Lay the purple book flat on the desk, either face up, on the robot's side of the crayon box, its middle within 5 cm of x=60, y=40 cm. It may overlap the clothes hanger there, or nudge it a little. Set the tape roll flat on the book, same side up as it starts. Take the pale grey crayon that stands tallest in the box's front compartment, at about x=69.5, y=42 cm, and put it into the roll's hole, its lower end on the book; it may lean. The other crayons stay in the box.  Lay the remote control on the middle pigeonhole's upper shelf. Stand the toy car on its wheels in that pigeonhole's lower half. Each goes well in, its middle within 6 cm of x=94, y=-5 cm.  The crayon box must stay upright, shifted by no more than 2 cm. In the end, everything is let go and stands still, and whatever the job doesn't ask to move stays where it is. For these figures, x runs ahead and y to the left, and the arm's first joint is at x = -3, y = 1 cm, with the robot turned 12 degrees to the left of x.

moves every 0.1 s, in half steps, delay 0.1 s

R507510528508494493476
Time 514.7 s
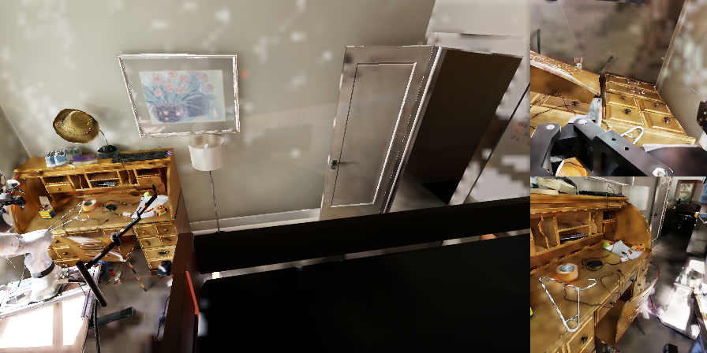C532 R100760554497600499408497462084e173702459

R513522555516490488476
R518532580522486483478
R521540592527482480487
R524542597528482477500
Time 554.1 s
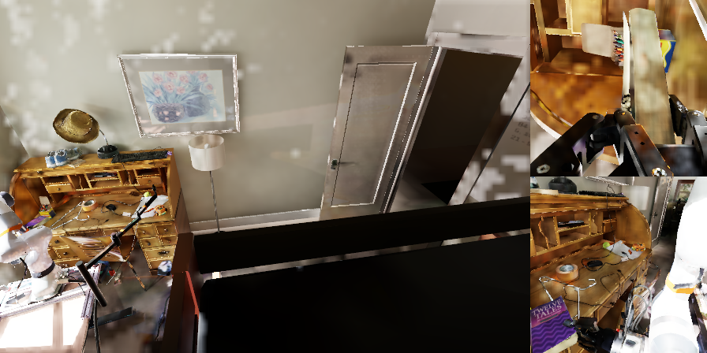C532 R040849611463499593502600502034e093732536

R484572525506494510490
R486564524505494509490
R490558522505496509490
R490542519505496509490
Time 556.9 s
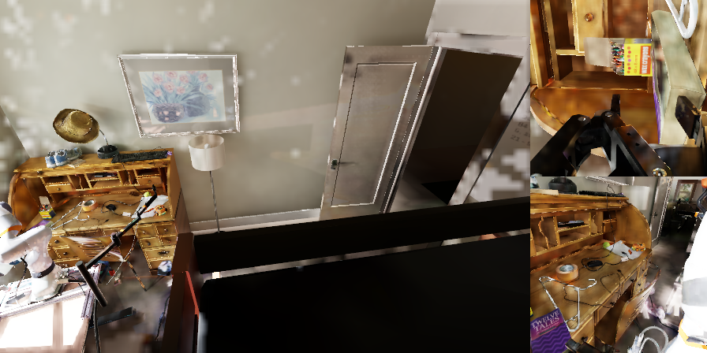C532 R035853603486491599496600509052e084745533

R506512527491514492500
R505512520491512492500
R506512518491512492500
R505512520491512492500
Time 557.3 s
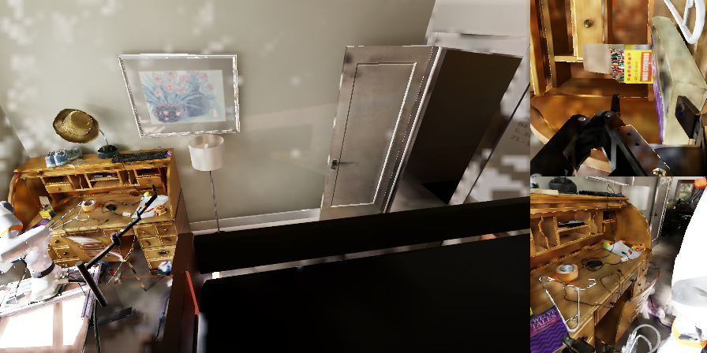C532 R035853606488491599496600509052e085746535

R506512522492512493500
R505512525492512493500
R506512522491512492500
R507512517491510492500
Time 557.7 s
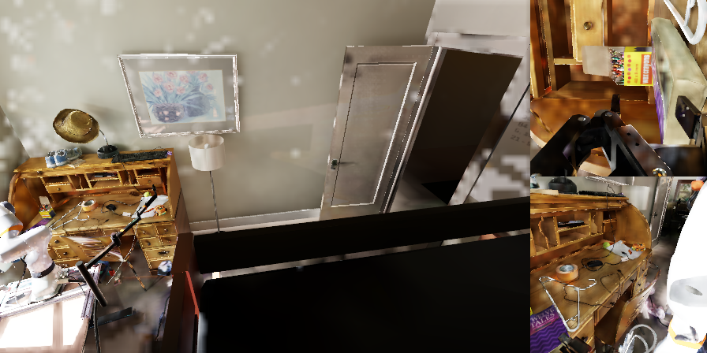C532 R034853608490490599496599509052e085747535

R509510511491510492500
R509510508491508492500
R508510507491508492500
R508510507491508492500
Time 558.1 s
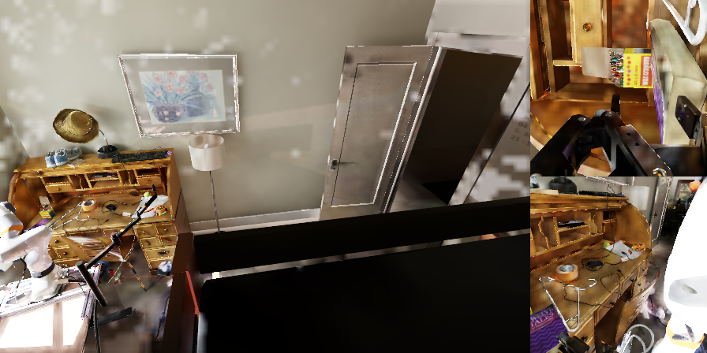C532 R035853609491491599497600508052e085747536

R507506505493506495500
R504502502494504497500
hold
R501496497
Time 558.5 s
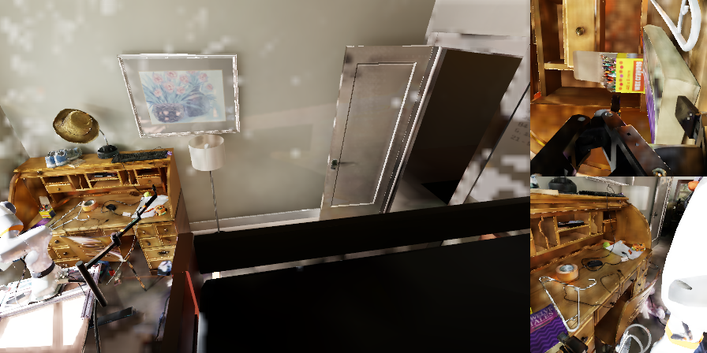C532 R035855610494494600500600506052e085747536

R501494497
R500494496
R501494495
R501496495
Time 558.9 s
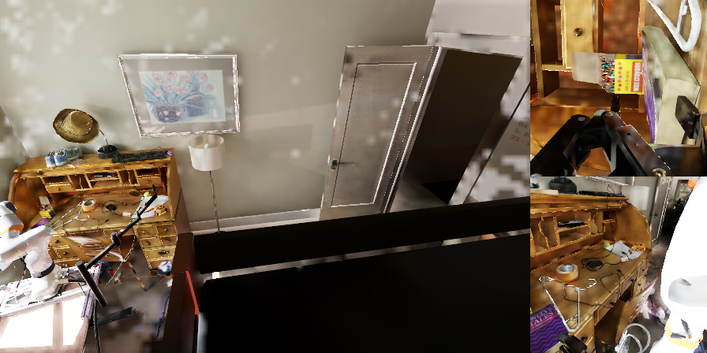C532 R035855610494495600500600505052e086747537

R502498496
R504498495
R503498498
hold
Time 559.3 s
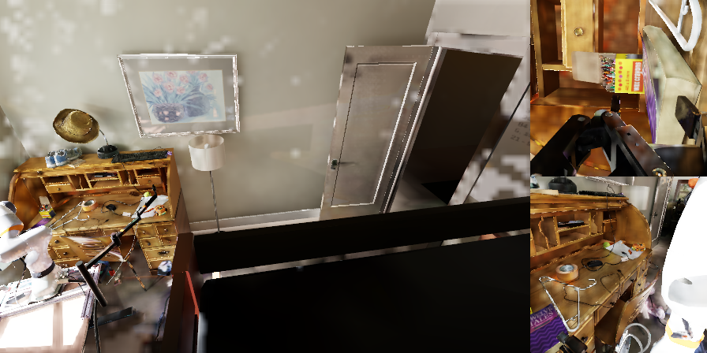C532 R035854610494495600500600505052e086746537

hold
hold
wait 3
R502468483
R502434467
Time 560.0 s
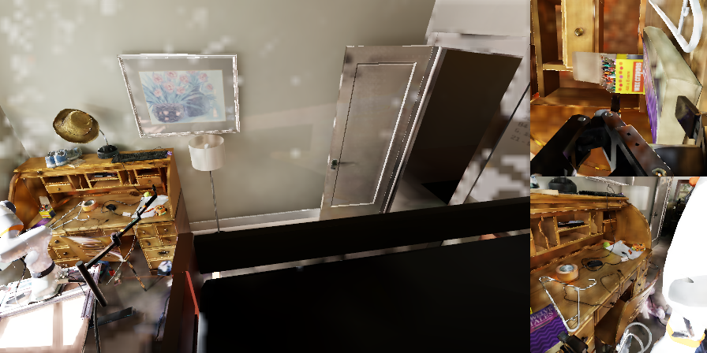C532 R035854609494496600500600504052e087744536

R514412471495500507500
R527398482491502512500
R547404514481502523500
R564418544472502532500
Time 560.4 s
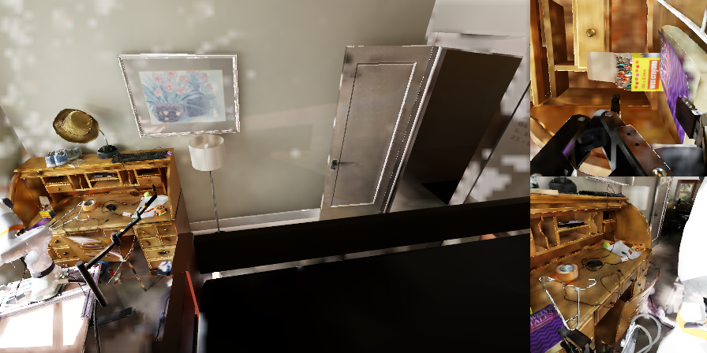C532 R036842607494499600495600501052e092733535

R579428565466502538500
R580432571464502542500
R573438566466500541500
R565442560469498539500
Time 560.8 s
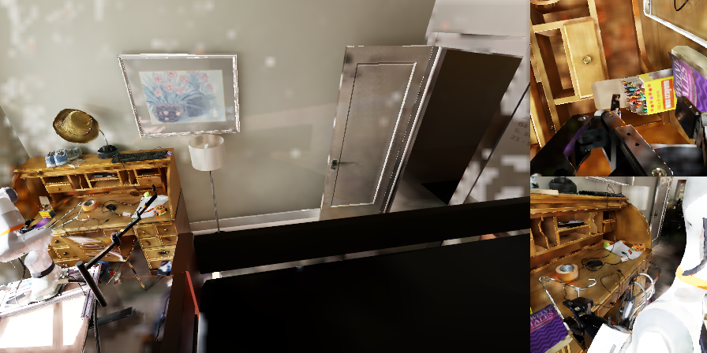C532 R048833618497516599477596484052e105717537

R545454541477498532500
R543462542479500531500
R541468548478502534500
R532476544482502529500
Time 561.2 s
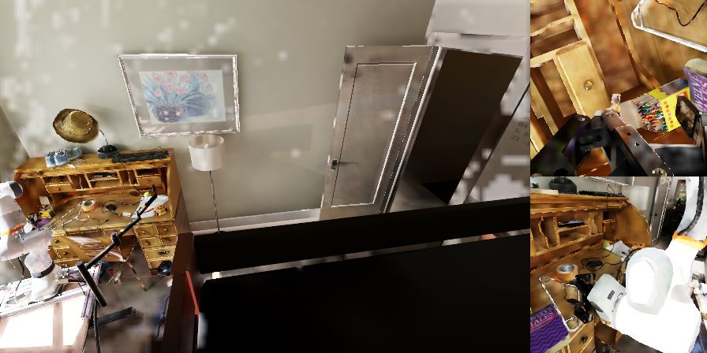C532 R056827625495529595462588471052e118707536

R541478555482506529500
R545482562480510530500
R535486556483508526500
R535490565483510526500
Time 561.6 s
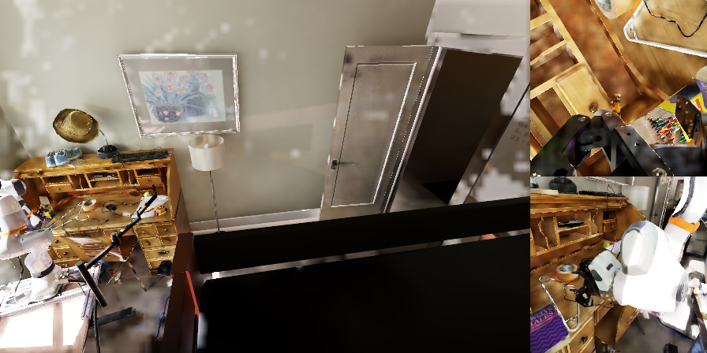C532 R065825632496540592450578464052e125704536

R536496574481512527500
R527498570484512525500
R531504577482514524500
R534510582480516525500
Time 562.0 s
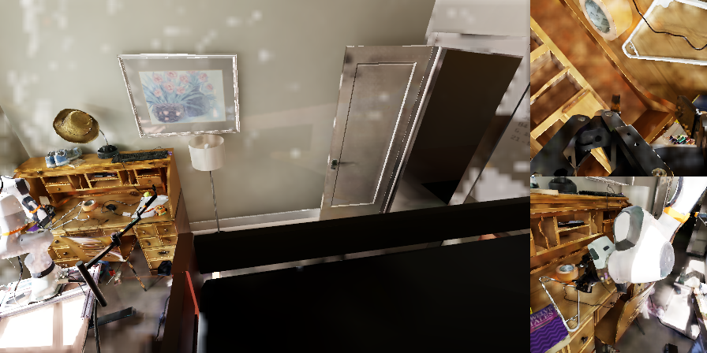C532 R072825640497549587439568460052e130703538

R530514575483516523500
R534520582482520524500
R536530586477522525500
R528532581479520524500
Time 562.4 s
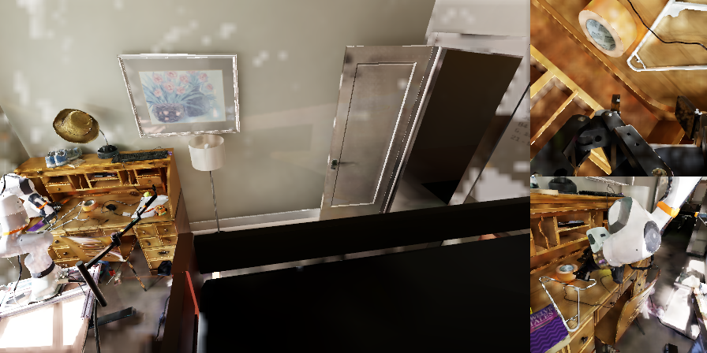C532 R080825650499559581427555459052e134704543

R532534588478520522500
R537536592478522522500
R531534586480518518500
R536534590479518519500
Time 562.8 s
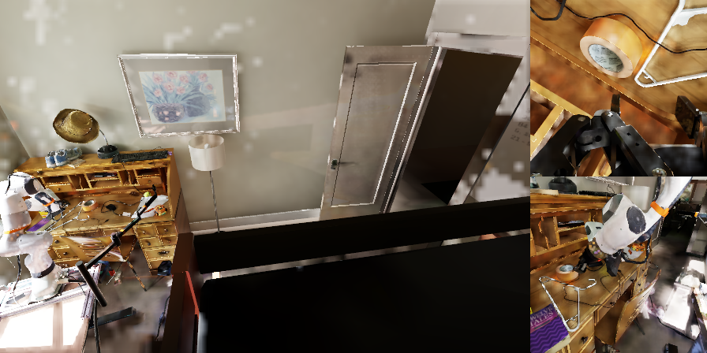C532 R087827658500567575417542463052e136707548

R540536593477518520500
R534534587479514516500
R539536591479514516500
R541540592479516519500
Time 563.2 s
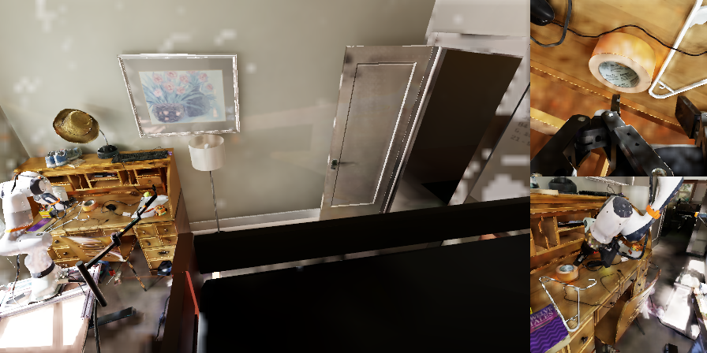C532 R094829667499575566410528467052e140711554

R535538584481514515500
R538540586480514518500
R535540581480514518500
R533540578480512518500
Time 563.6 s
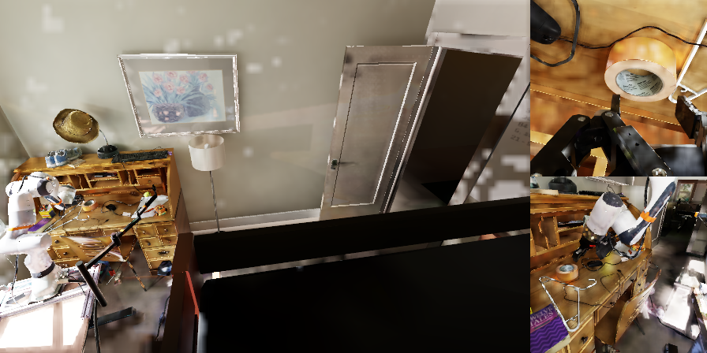C532 R101831677497581558405515474052e146716560

R523538560485508511500
R521538552488508507500
R517538546487508505500
R515536542486508504500
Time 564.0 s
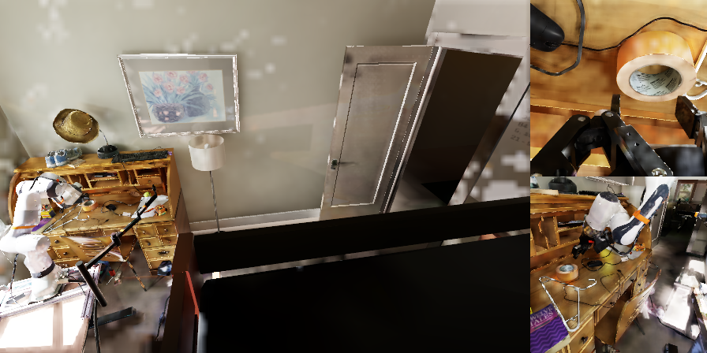C532 R105833683493584553403506478052e153720564

R514534540488508503500
R515532538488506503500
R515532533489506502500
R513532530489506502500
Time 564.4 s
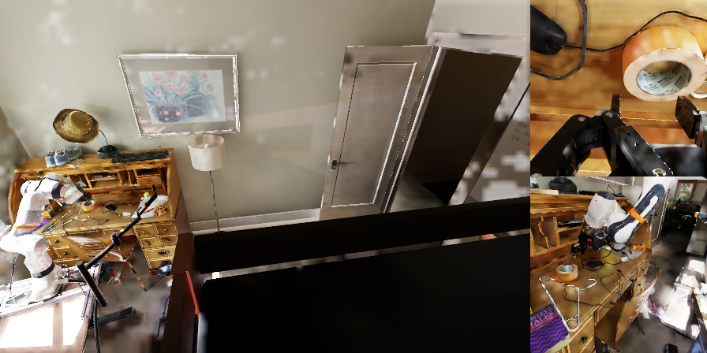C532 R107833687492586550402502481052e156723566

R514534529489506502500
R513534527489504502500
R509532523491504501500
R507532519493502500500
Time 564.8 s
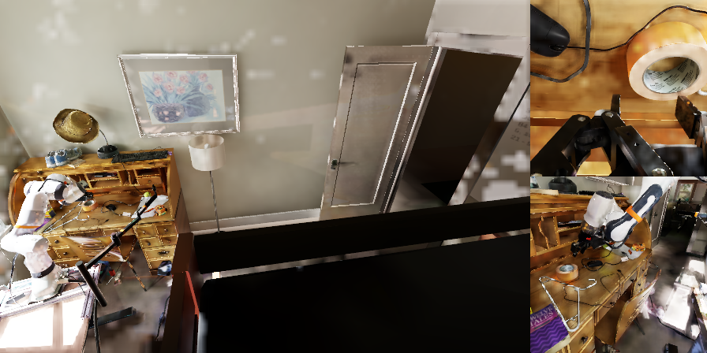C532 R109834690492587549401500483052e158725568

R504530514493502500500
R503530512495500499500
R503528510494500497500
R503528510494500497500
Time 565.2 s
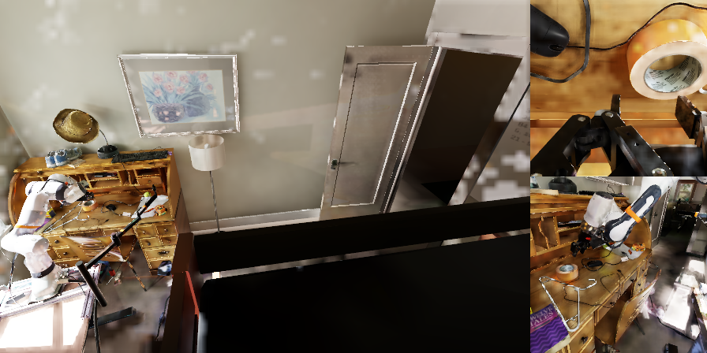C532 R109835690491587548401499483052e158726569

R503524510
R501516509
R501508506
hold
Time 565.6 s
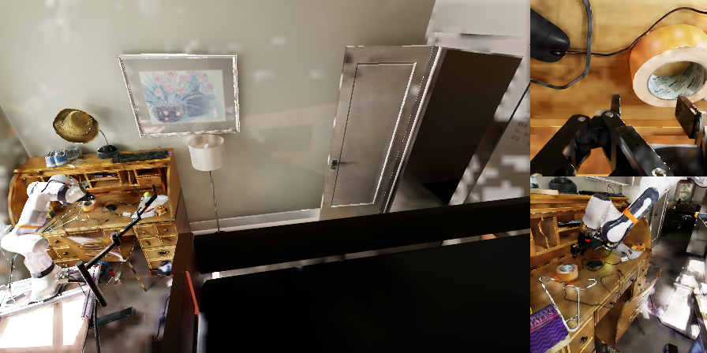C532 R109838691492588546401500483052e159728570

hold
R501496497
R500498496
R501498495
R501498495
R501498495
R501498495
R501498495
R501498495
R501498495
R501498495
R501498495
R501498495
R502498496
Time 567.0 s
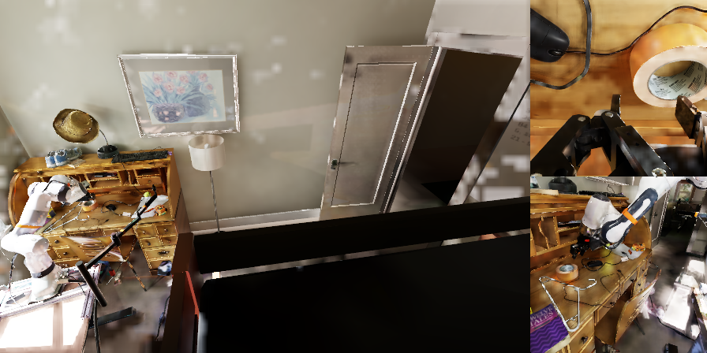C532 R109838692492589546401500483052e159729570

R502498499
R502498499
hold
hold
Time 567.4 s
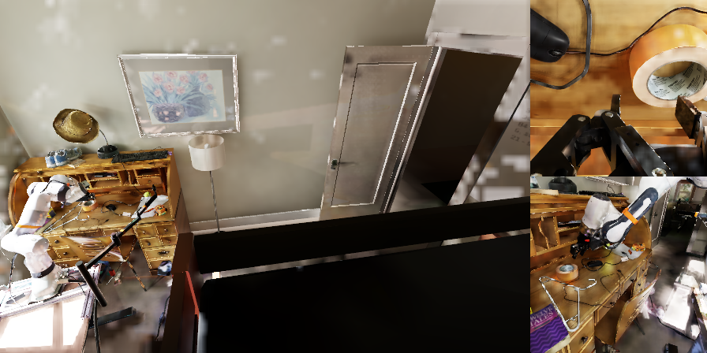C532 R109837691492589546401500483052e158729570

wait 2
R498528513
R491554524
R489556525
R481570539
R477570548
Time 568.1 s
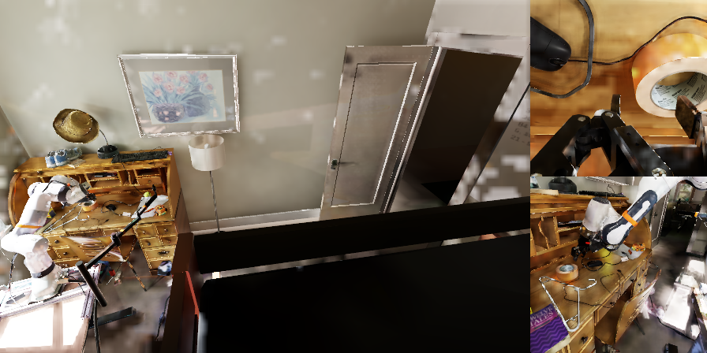C532 R110843691493589544401500483052e158731572

R478560550
R481558550
R482552549505500501500
R486548547505500501500
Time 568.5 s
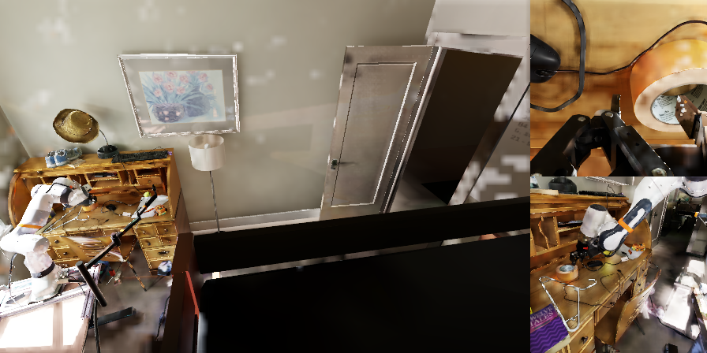C532 R108850694492590544401499484052e156738575

R487538542507500500500
R488534539506498499500
R489532537506498499500
R489532537506498499500
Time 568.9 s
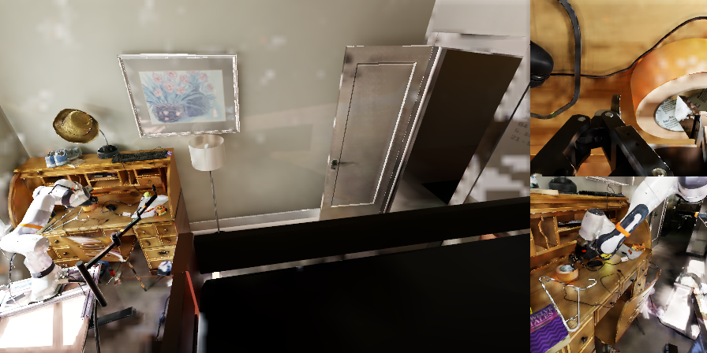C532 R107853696492589544401499485052e156742577

R492534535506498499500
R492534535505498497500
R491534533505496497500
R492528530505496497500
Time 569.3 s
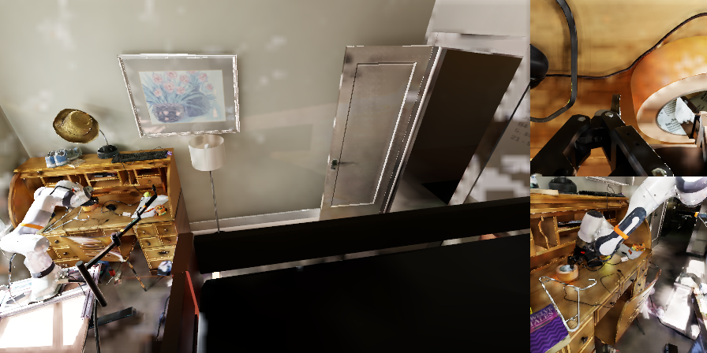C532 R107856698492589544401499485052e155745578

R493524525503496498500
R495520524503496498500
R496516521
R495516519503496498460e488526507
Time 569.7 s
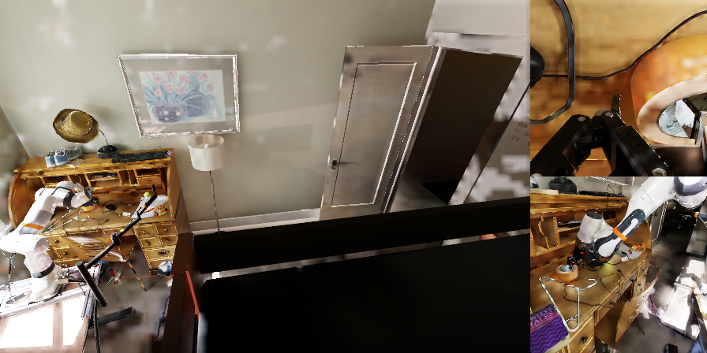C532 R107857699492589545401499485052e155747578

R494518517503496498460e488526507
R494516517503498498460
R495510515503500501460
R497504511503500501468
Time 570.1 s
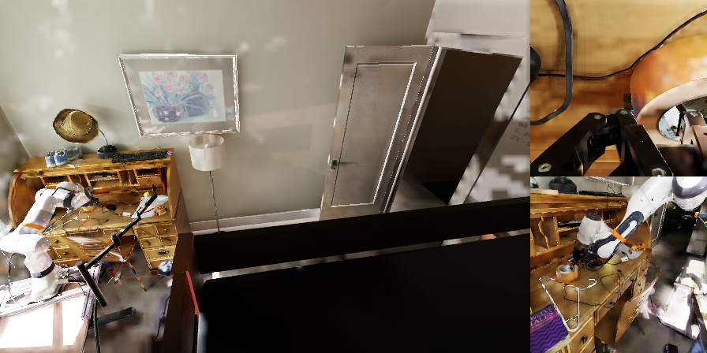C532 R106858701492589546401500484025e154749579

R503504505502500499475
R503504501500500500475
R502504499500500500476
R502504499
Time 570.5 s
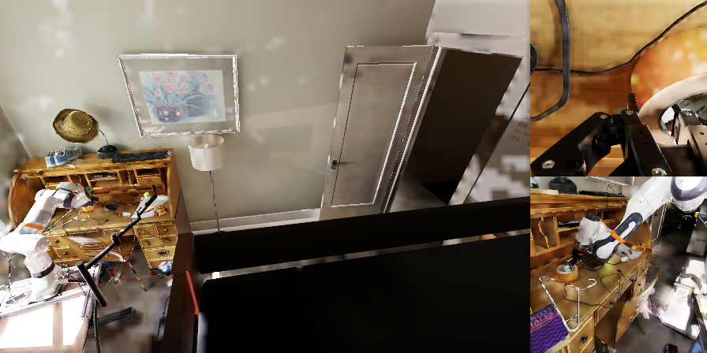C532 R106858702492588546401500483024e153748579

R503504498
R503504498
R503502498
R501468481
R498434464
R482414437
R466398409
R454408393
R451424383
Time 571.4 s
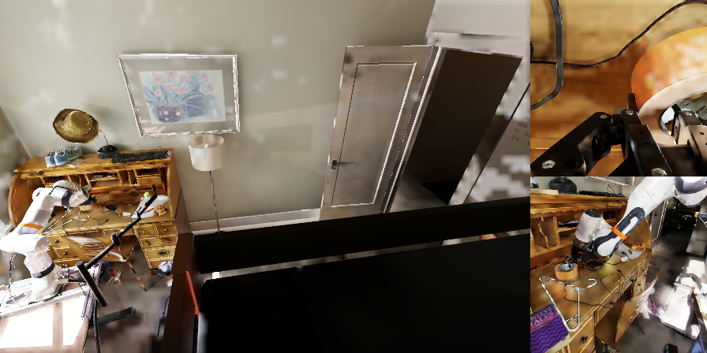C532 R101851696491588546402500482024e151742576

R453440382
R470454404
R472458408
R470456409
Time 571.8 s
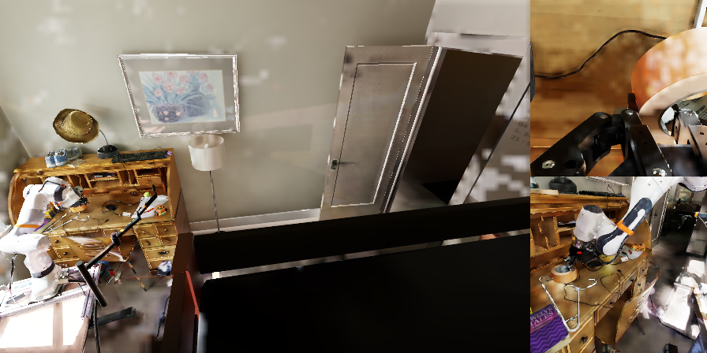C532 R092848684492589545402500482024e147732571

R462454402
R471456418
R469454414
R465452412
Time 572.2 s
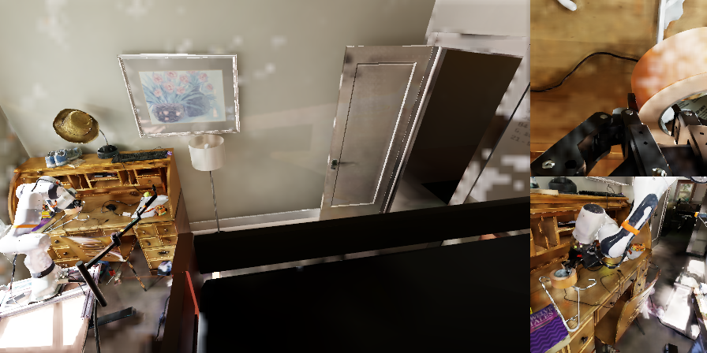C532 R086846675492589545402501482024e143726568

R460452403
R470456416e473434442
R467456415e472436440
R463456413
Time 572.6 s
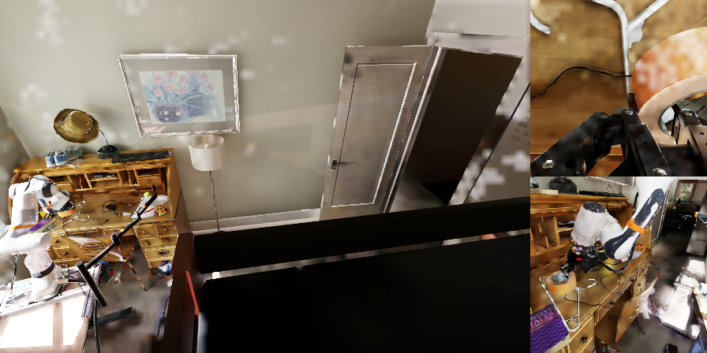C532 R079844665493589545402501482024e138721563

R455456406
R469458423
R464462426503504501490
R461464428
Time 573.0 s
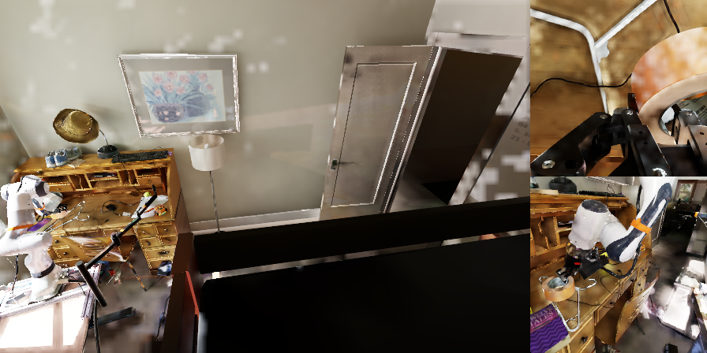C532 R070842656492589545402501482024e133718558

R456466428501504497490
R446470427501506495490
R439472431500506493490
R442474439500506493490
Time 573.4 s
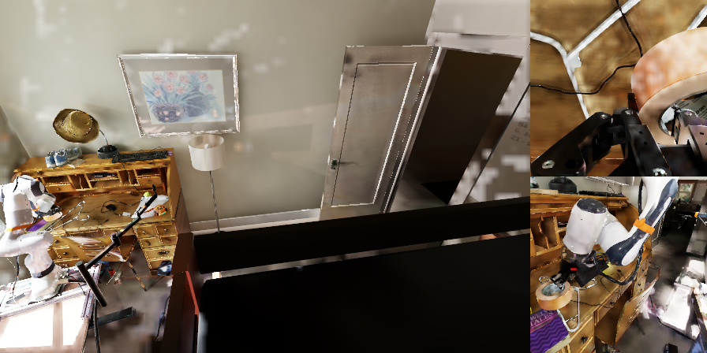C532 R061842648494589545402502481024e128716555

R437476446502506492490
R433480456502506492490
R442482467501506495490
R445494472501506497490
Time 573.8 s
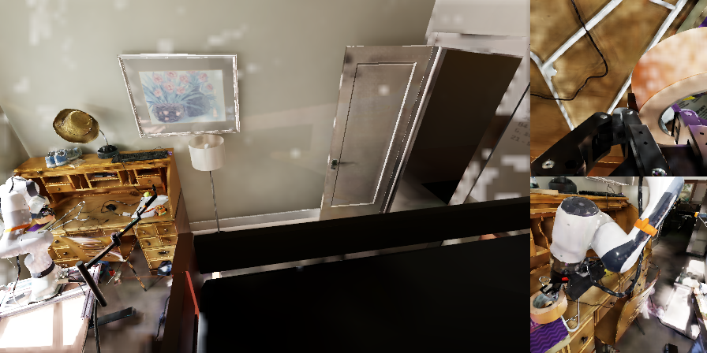C532 R050841641498589545402508481024e123717553

R450504478499506498490
R463508484499506498490
R472514488500506500490
R481514490500506500490
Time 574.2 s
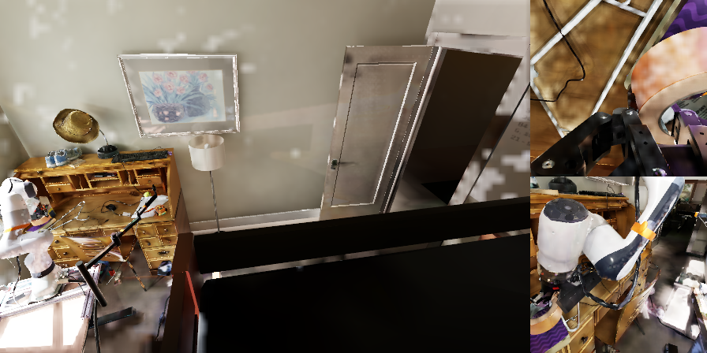C532 R044844639500589545402510481024e120719553

R486514492501506502490
R491504496501506502490
R495500499501506502490
R496498500503506501490
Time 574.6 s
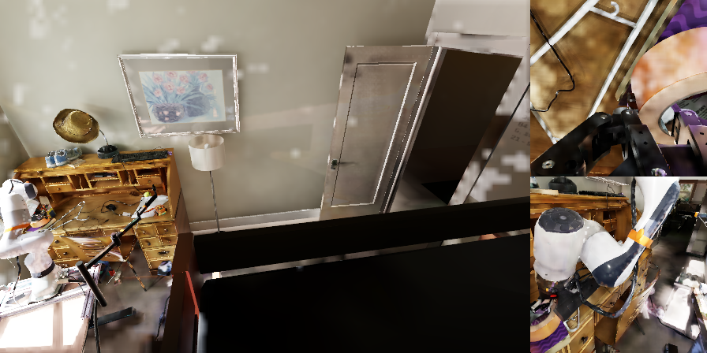C532 R043848638500590544402510481024e118721554

R497500499504506502490
R496504498504506502490
R496504498504504502490
R498504497
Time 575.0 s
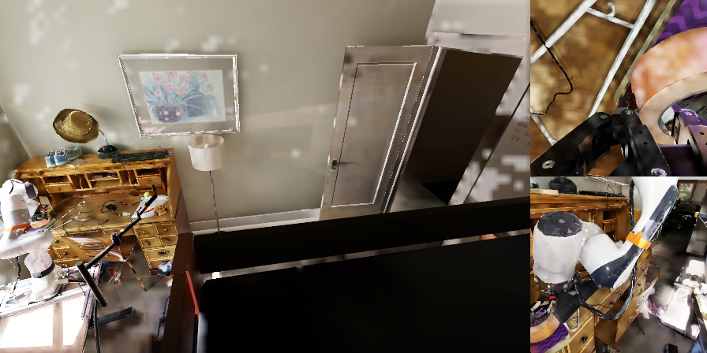C532 R042849638500590544402509482024e117722554

R498502497
R500502496
R500502496
R500502496503504501522
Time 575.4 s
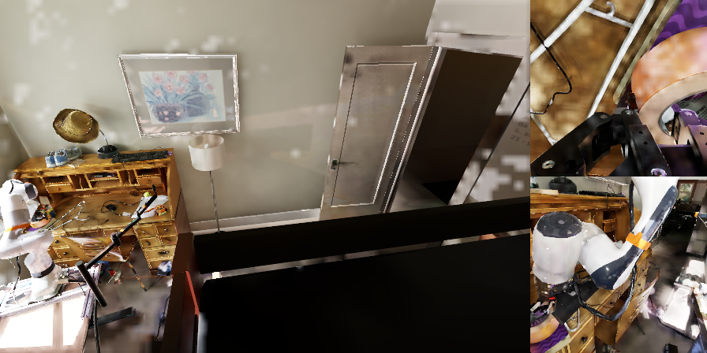C532 R042849639500590544402509482024e117722554

R500504496503504501522
R500502496501504502522
R501500497500502500515
R499496498500502500507
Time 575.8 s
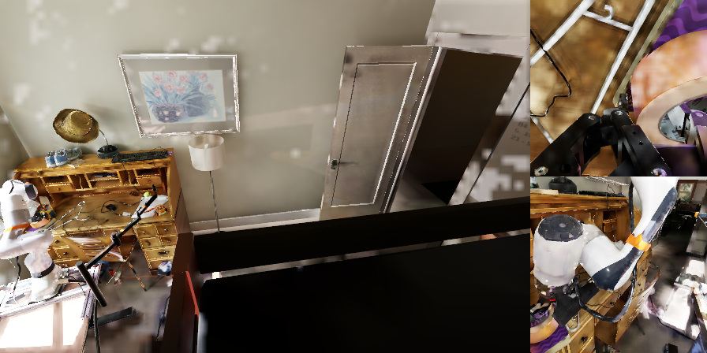C532 R042850638501590545402509483046e117723554

R500494500
R499496498
R501496497
R501496497
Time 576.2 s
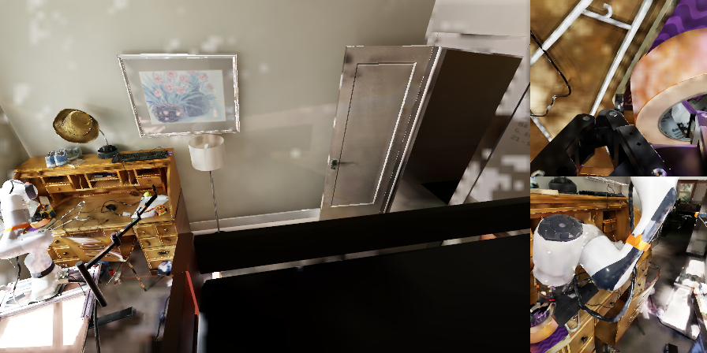C532 R042850638501589545402509484046e117723554

R502498496
R503498498
R503498498
R503498498
R502498499
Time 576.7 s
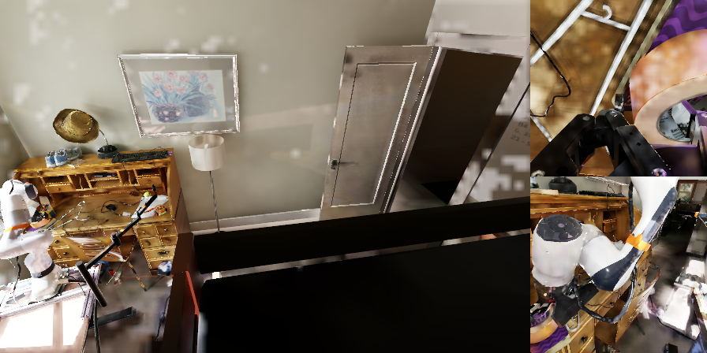C532 R042850638501589545402509484046e117723554

hold
R503498501
R503496501
hold
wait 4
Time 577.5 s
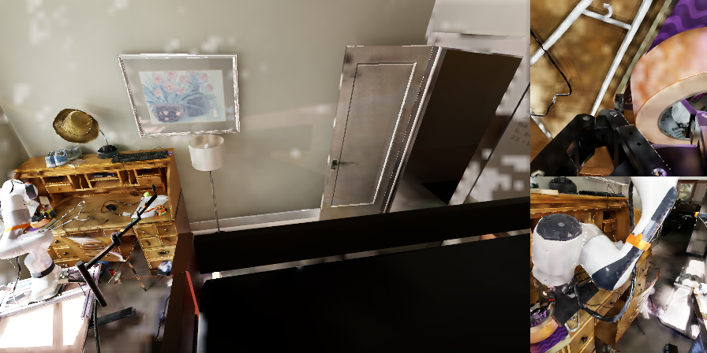C532 R042849638501589545402509484046e117722554

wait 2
R502468492
R502432487
R496414493
R492408498
R477434520
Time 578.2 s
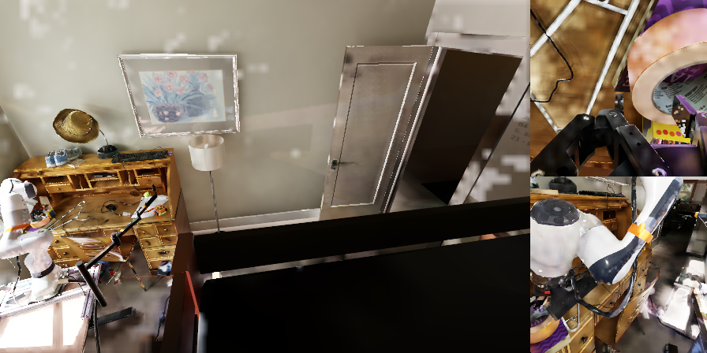C532 R040839639501589546401509485046e119719552

R463464540
R464490542
R451510556493498504478
R443524565491500505478
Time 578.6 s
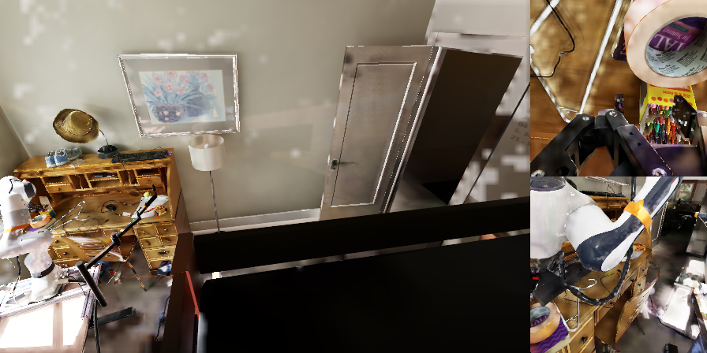C532 R037831643502589546402510485044e119719552

R439530570490500506481
R447530556491500505490
R450530550491500508500
R454528545491502508500
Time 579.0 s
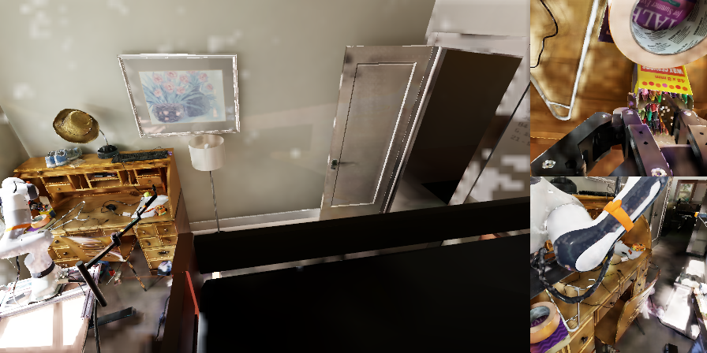C532 R032832651501590544401507487024e117725556

R458524543489502509500
R462522538489502509500
R464522534491500508500
R469522530491500505500
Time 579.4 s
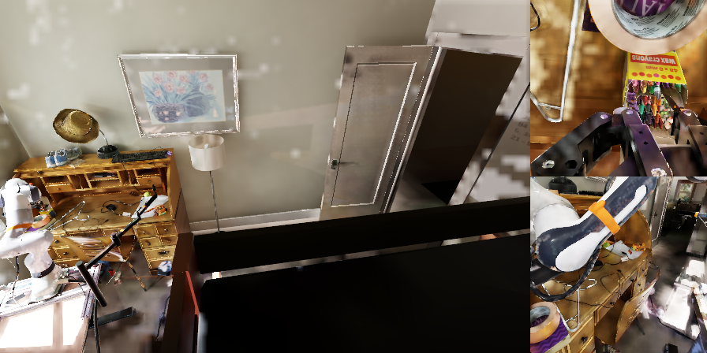C532 R028833655499591541401504489024e116730559

R471524526491500505500
R470524524491500505500
R472522523492500507500
R474522519494498506500
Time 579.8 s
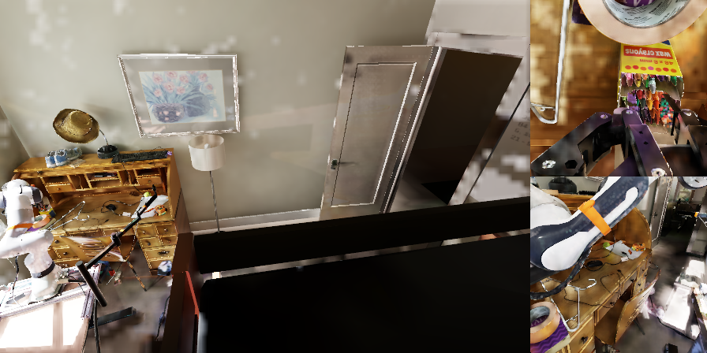C532 R026833658498592539400502490024e115734561

R480522514493498504500
R483520510495498503500
R486520508495498503500
R488518507495496503500
